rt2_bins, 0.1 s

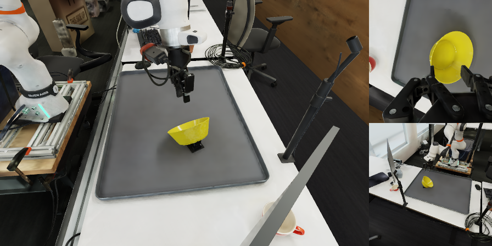R 597 -225 247, 8 -25 -97, -39 89 -26, 50. Camera 561 -776 674, 5 70 -71, 100 -8 0

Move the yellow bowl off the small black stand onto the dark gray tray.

0 133 125 123 127 127 129 108
